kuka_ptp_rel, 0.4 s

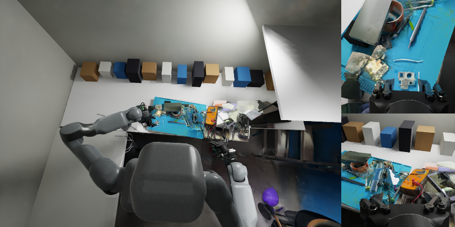R joints 43 -61 -106 138 40 -20 -16, 293 -339 198, 77 20 -60, 26 -96 2, 89. L joints -5 -36 67 -105 -42 41 22, 403 104 71, 14 -41 -90, -96 -27 -2, 54. Camera 61 -42 1257, 33 2 -94, 5 -100 0

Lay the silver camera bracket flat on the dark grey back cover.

L: PTP_REL {A1 -1.77, A2 -3.23, A3 5.25, A4 3.10, A5 -3.17, A6 -2.86, A7 -3.78}
L: GRIP(53.8)
